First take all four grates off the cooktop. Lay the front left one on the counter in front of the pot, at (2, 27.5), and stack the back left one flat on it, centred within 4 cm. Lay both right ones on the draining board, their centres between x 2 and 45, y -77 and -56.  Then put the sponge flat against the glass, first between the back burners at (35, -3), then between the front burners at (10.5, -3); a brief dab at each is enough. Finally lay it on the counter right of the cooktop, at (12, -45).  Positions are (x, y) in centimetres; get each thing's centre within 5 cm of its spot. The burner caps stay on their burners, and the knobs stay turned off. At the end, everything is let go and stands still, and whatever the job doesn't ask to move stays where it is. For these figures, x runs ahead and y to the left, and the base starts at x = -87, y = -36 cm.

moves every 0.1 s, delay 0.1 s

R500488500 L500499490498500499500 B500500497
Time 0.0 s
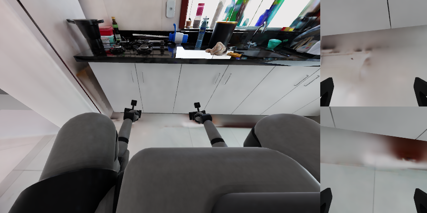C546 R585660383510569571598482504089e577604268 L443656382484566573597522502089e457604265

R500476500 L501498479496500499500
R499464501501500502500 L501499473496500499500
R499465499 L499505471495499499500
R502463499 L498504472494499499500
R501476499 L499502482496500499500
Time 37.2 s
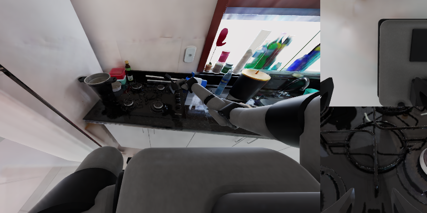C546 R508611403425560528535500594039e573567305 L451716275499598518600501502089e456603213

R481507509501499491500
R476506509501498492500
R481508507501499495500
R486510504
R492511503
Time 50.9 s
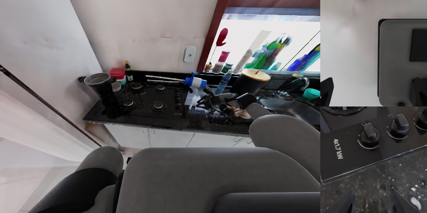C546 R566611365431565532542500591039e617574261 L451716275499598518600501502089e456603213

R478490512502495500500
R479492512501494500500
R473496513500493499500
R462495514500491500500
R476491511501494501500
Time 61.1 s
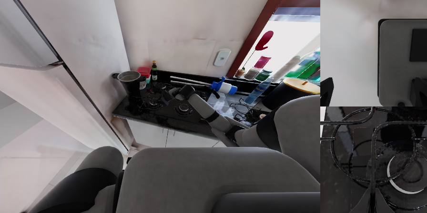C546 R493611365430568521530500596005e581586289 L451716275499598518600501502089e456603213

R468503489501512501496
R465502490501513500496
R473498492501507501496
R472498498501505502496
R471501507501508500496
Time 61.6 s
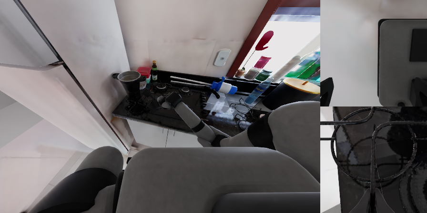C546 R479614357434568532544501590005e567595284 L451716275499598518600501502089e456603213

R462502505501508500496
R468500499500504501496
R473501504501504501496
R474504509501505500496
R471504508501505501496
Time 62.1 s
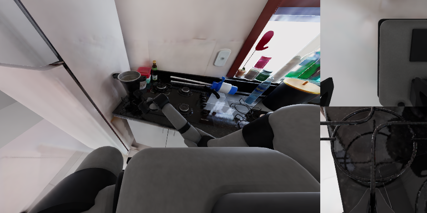C546 R465617359438568539554500584005e553596284 L451716275499598518600501502089e456603213

R476500503501503501496
R485503504
R490506505
R493507505
R495506504
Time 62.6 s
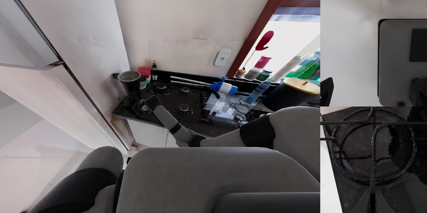C546 R457621360439568541556501583005e545595283 L451716275499598518600501502089e456603213

R495503505
R496500504
R497500504
R499502504
R499504503
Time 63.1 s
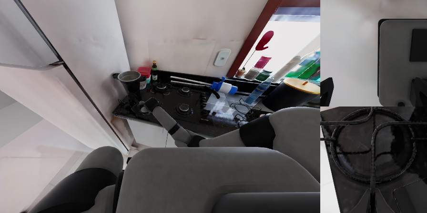C546 R455624360439568540556501583005e543595283 L451716275499598518600501502089e456603213

R500503503
R500502503501501500527
R501501502501501500527
R501501502501501500522
R502500502501501499505
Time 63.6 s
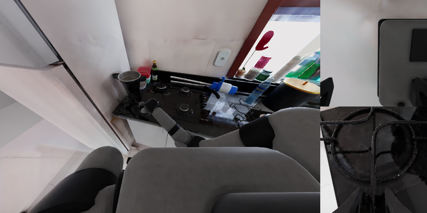C546 R455625360438567541556501583028e543596283 L451716275499598518600501502089e456603213

R502501503
hold
hold
hold
hold
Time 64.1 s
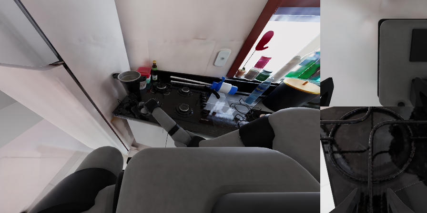C546 R455626361439567542556500583030e543596283 L451716275499598518600501502089e456603213

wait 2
R503489500
R506479501
R513467506500502501510
R519461512501503501510
R524473518501506501507
R525487520500508501500
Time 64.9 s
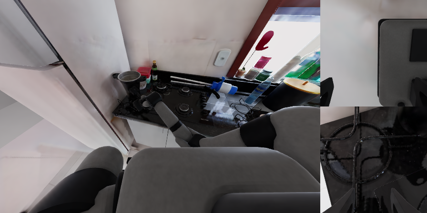C546 R461613366441566547561499579039e544595284 L451716275499598518600501502089e456603213

R526496521500510500500
R526497522500511500500
R526497523501511501500
R527497525501511501500
R515498514501506501500
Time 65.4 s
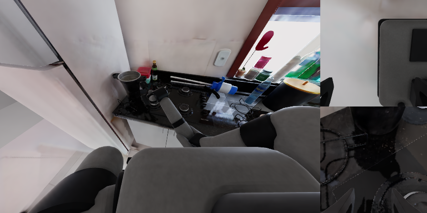C546 R475611378450565557575499567039e544594285 L451716275499598518600501502089e456603213

R514496515501506501500
R519497520501509501500
R527497527502512501500
R515498515501507501500
R513498514500506501500
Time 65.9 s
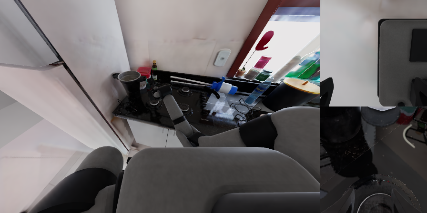C546 R485610388459563566584499554039e542594286 L451716275499598518600501502089e456603213

R520498520501509501500
R528496527502511501500
R514496515501506500500
R513494516501506500500
R518493522502509501500
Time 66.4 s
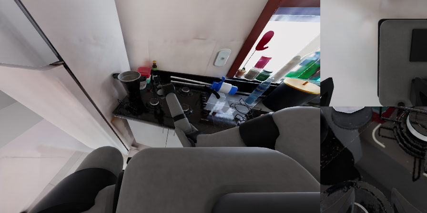C546 R494611397468563571591500542039e540592288 L451716275499598518600501502089e456603213

R526493527503511501500
R514495516502506500500
R510494513501505501500
R512494515501505501500
R513493516502506500500
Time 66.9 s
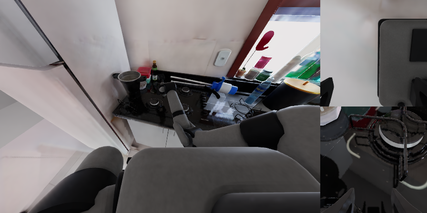C546 R503611406477561576596500529039e537589291 L451716275499598518600501502089e456603213

R509493512502504500500
R506494509501503501500
R506494508
R504495507501502500500
R503494506
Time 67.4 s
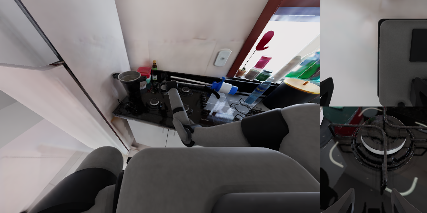C546 R508610411482560578597501522039e536586294 L451716275499598518600501502089e456603213

R504495506501502500500
R505495507
R505495507501502500500
R502494505
R499495502
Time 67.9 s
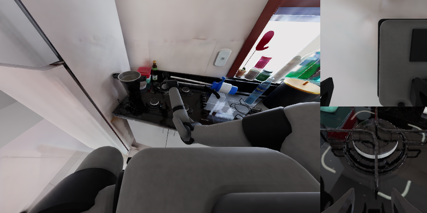C546 R511610413484560579598501519039e535584295 L451716275499598518600501502089e456603213

R499495501
R499496501
R499496501
R499496501
R500496501
R500496501
R500498501
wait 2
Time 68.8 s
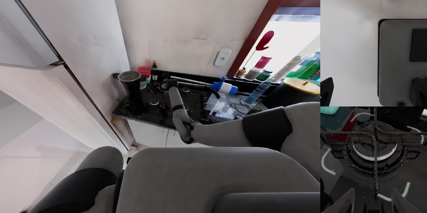C546 R510609414485559579598500519039e535584295 L451716275499598518600501502089e456603213

hold
hold
R500507507
R500515514
R500519516500501499500
R498516517
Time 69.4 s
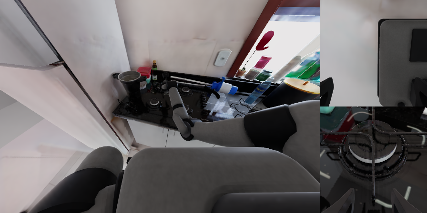C546 R511614417485559579598500518039e535580298 L451716275499598518600501502089e456603213

R496511513
R497507510
R497508507
R498509505
R498504503500500500460
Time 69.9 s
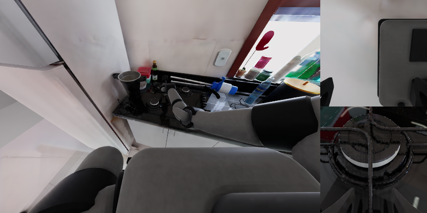C546 R510622423486559579598500518039e535571304 L451716275499598518600501502089e456603213

R498497502500500500460e503490505
R498493502501500500474
R500496501501500500494
hold
hold
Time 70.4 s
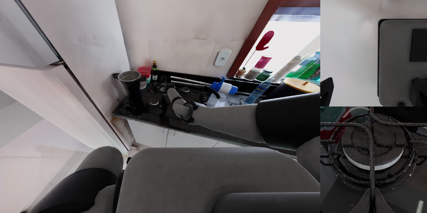C546 R509621423486558580598499518004e536567306 L451716275499598518600501502089e456603213

hold
R500491500
R501483501
R500468500
R500461498
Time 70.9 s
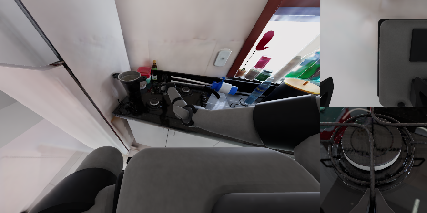C546 R510618423486559579598500518004e536571304 L451716275499598518600501502089e456603213

R500467488e505521488
R501477479e506527484
R502492478
R505502483
R503502492
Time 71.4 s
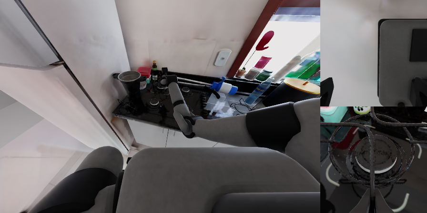C546 R510604417486558580598500518004e537579299 L451716275499598518600501502089e456603213

R499499497
R498497500
R497496500
R497497500
R497497500
R498497500
R499497500
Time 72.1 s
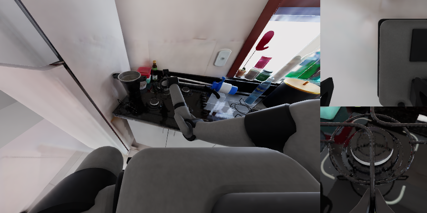C546 R511605415486560579598499517004e538582298 L451716275499598518600501502089e456603213

R499498500
hold
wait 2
R497500490500498500496
R494500480499495500496
R492502470499493501496
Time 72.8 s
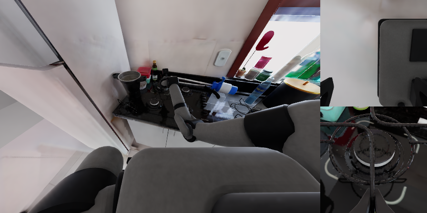C546 R509603413485558580598499519004e538584296 L451716275499598518600501502089e456603213

R495507465499492500496
R495511463498491500496
R494509464498491500496
R494507464499492500496e511519477
R491504463499491500496e511517477
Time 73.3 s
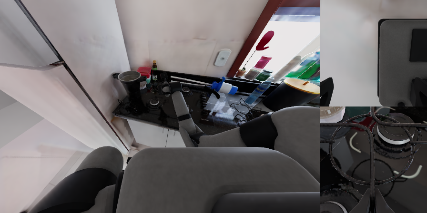C546 R505604396473559577594500533004e545595286 L451716275499598518600501502089e456603213

R493505463499491499496
R494506464499491499496
R494506464499492499496
R495505477499494500496
R493505477498494500496
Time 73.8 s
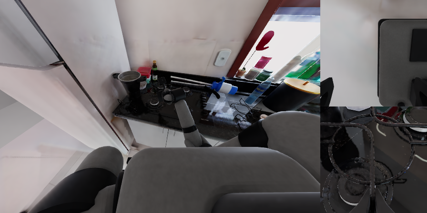C546 R501604379463558572589500546004e551602277 L451716275499598518600501502089e456603213

R491503471499492500496
R486501464500490500496
R480506467499489500496
R477508472498489500496
R474505474498488500496
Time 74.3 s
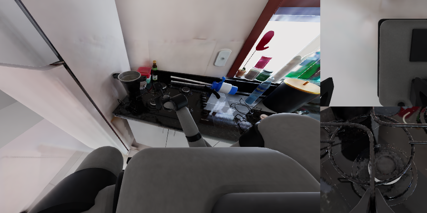C546 R494605365453559566581500559004e556604271 L451716275499598518600501502089e456603213

R470502483499489500496
R466502491500490500496
R464502497500490500496
R462498502500490501496e493488520
R462497508501492501496e490486523
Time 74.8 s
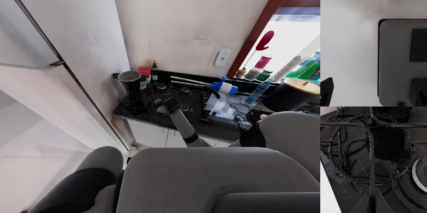C546 R478608357442561555569501572004e556603274 L451716275499598518600501502089e456603213

R462495510501493500496
R465499510501493500496
R469499509501494501496
R474500507501495501496
R481499505500496501496
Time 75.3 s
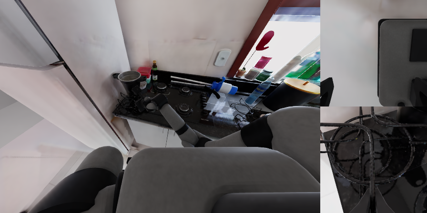C546 R462610361436560548561500579004e550597282 L451716275499598518600501502089e456603213

R487502505
R492505505
R494507504501499500496
R496507504
R496505503
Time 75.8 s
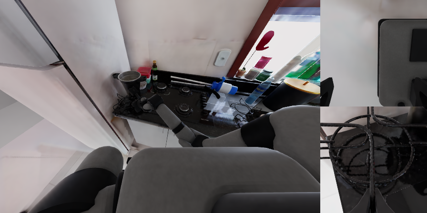C546 R457613362435560546558501581004e548596284 L451716275499598518600501502089e456603213

R497504502
R498505501
R499506501
R499504501
R500503500499499500528
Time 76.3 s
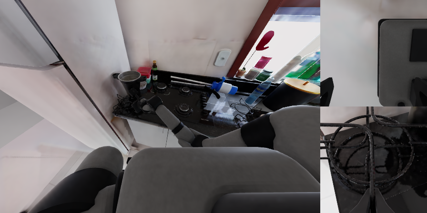C546 R456615363434559547558500581004e547595284 L451716275499598518600501502089e456603213

R500502500499499500528
R501502500500499500522
R501502500500500499505
R502503501
R502502501
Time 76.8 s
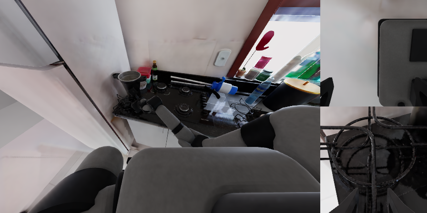C546 R455615362434559546557500582030e547596284 L451716275499598518600501502089e456603213

R501502500
hold
hold
hold
hold
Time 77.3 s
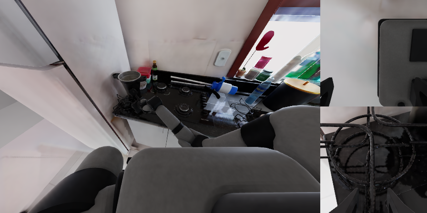C546 R456616363434559546558500582030e548595284 L451716275499598518600501502089e456603213

hold
R503489501
R506478502
R515465503501499501540
R524460506501499501540
R533475507500500500540
R537493504499500499527
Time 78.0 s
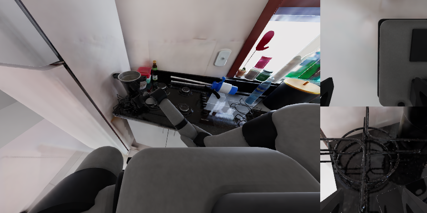C546 R462603364434559546557500582068e551594287 L451716275499598518600501502089e456603213

R539501502499499499516
R525502501499499499506
R524501502
R529500502
R537501503
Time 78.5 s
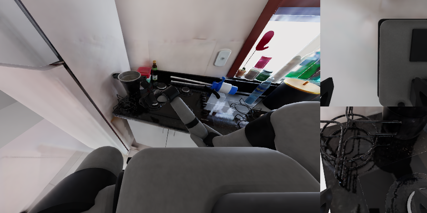C546 R476603366434560545556501583088e561594286 L451716275499598518600501502089e456603213

R527503504
R522500501500498499500
R528499501
R537498505
R526501503
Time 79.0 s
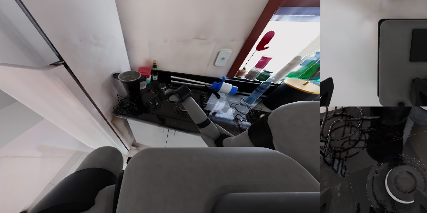C546 R492604368435561544556501583088e573594285 L451716275499598518600501502089e456603213

R522501500
R527499501499498500500
R538500504
R525502502
R521499500
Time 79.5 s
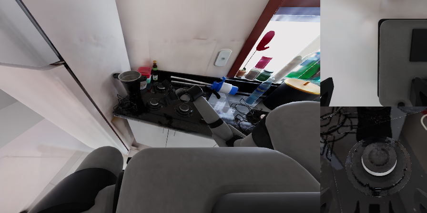C546 R508605371436563544557500582088e583592282 L451716275499598518600501502089e456603213

R527501500
R538501503500499499500
R525503501e520490495
R521501499
R528500501
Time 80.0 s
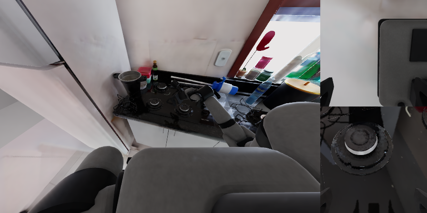C546 R520606372435563542555501583088e592589279 L451716275499598518600501502089e456603213

R539501505
R523503500499499499500
R521503499
R528502501
R539502505
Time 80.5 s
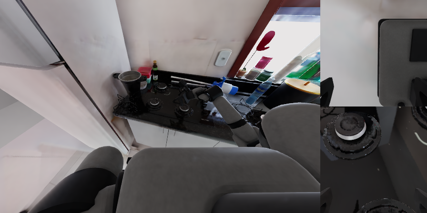C546 R533606374435564542554500584088e599586276 L451716275499598518600501502089e456603213

R524504501499499499500
R521504499
R527501501
R539502504499500499500
R525503501
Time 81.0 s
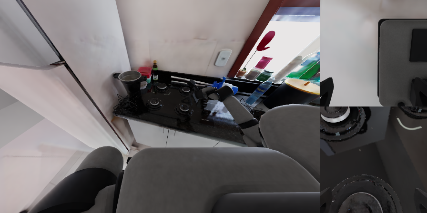C546 R549607377436565542554500584088e604583273 L451716275499598518600501502089e456603213

R522501500
R527500502
R539503504500499500500
R524503501
R522501501
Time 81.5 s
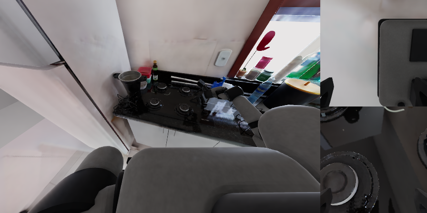C546 R564608379437566541554500584088e609579271 L451716275499598518600501502089e456603213

R527499502500499500500
R538501504
R525499502
R518499501500499500500
R517498502
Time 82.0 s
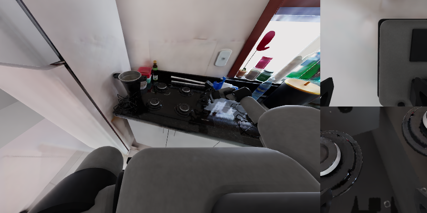C546 R576611380436566539553501585088e611577271 L451716275499598518600501502089e456603213

R522498504500499499500
R517496503
R513495503
R509497502
R509497502
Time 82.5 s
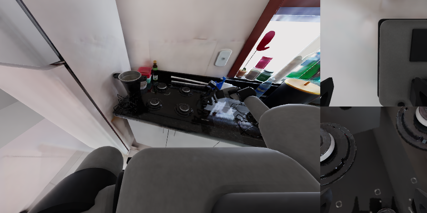C546 R583611381436566538552502585088e612575272 L451716275499598518600501502089e456603213

R508496502
R510496502
R510496502
R510496502
R507495502
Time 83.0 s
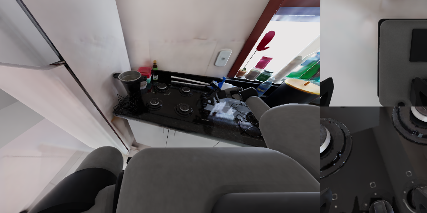C546 R587611381436566538552502585088e612574272 L451716275499598518600501502089e456603213

R504496501
R501496501
R501496501
R501496501
R501496501
R501496501
R501497501
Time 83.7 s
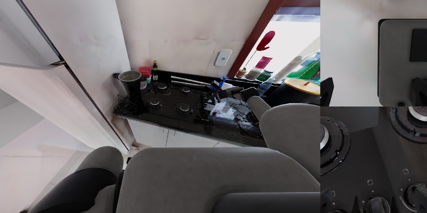C546 R588611382436567538552501585088e612573272 L451716275499598518600501502089e456603213

R500498501
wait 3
B499496494
B499492488
B499489484
B498486481
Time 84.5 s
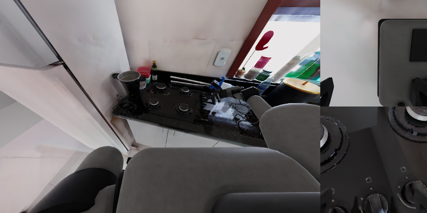C546 R588610382436567538552501585088e612573272 L451716275499598518600501502089e456603213

B499485481
B499485481
B499484481
B499485481
B499484481
